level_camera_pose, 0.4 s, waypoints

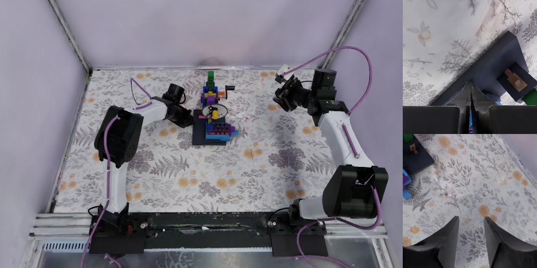R 271 724 592, -55 46 70, 63 -32 71, 33. L -45 929 614, 29 87 39, 52 -49 70, 0. Camera 958, 0 86 51, 100 0 0
R568681398445546570563468571033 L489732404529587539552451570000

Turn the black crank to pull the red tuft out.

R559681408426527562539442571034 L487739400525591534555458573000
